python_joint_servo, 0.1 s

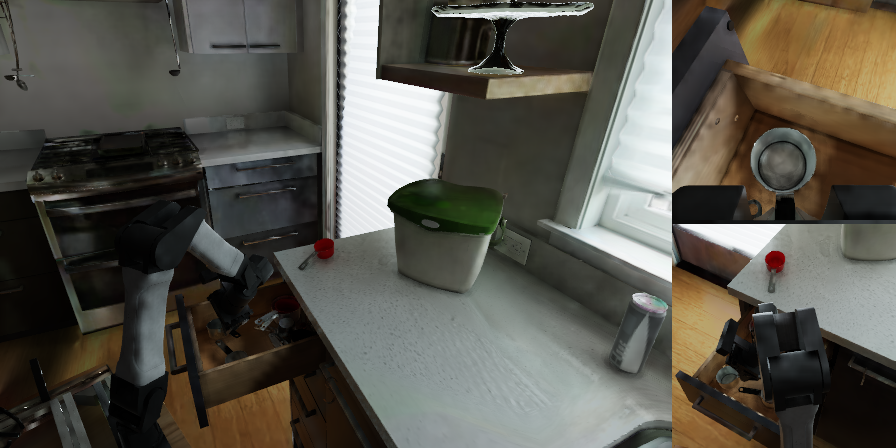R joints 23 109 56 -25 -38 -66, 278 198 -103, -9 63 -77, 100 7 -6, 15. Camera -56 -581 603, 61 66 -44, 74 -67 1
arm.servo_j([0.406, 1.902, 0.985, -0.442, -0.656, -1.143])
arm.gripper.move(0.015)

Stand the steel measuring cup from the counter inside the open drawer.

arm.servo_j([0.410, 1.920, 1.000, -0.410, -0.642, -1.165])
arm.gripper.move(0.000)
